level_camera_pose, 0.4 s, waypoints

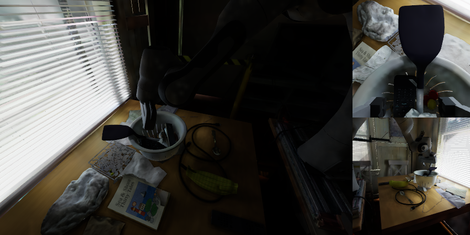R -124 380 438, -25 97 -7, -27 0 96, 56. Camera 607, 1 63 77, 100 -1 0
R469595360475597493473500596056

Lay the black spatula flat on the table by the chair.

R464595363474596492470499595058
